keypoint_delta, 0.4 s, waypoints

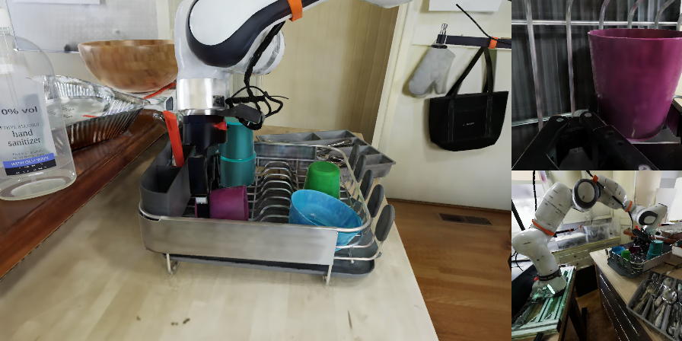R -69 329 507, 7 93 -35, -9 -34 -93, 60. Camera 405, 2 44 90, 100 -4 0

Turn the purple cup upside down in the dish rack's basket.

R500475505494487464502514537
